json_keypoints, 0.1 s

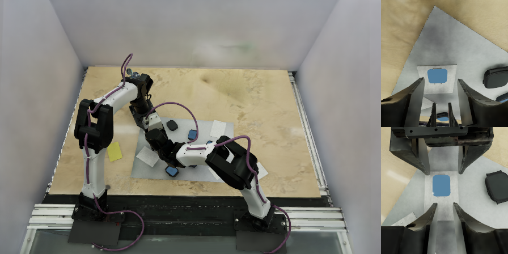R 321 134 52, 77 44 -46, 50 -87 0, 25. L 382 171 38, 4 -4 -100, 50 -87 6, 47. Camera -156 -34 966, 50 1 -86, 6 -100 2
{"right": {"points": [228.2, 81.7, 107.6, 309.6, 153.5, 51.8, 331.7, 114.8, 51.9]}, "left": {"points": [377.2, 176.4, 157.7, 398.5, 142.2, 39.9, 365.5, 199.8, 36.0]}}

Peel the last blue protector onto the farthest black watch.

{"right": {"points": [224.9, 85.2, 83.9, 307.4, 156.3, 29.1, 328.7, 117.7, 28.8]}, "left": {"points": [370.7, 170.0, 141.9, 387.2, 139.5, 22.2, 354.4, 197.6, 21.5]}}
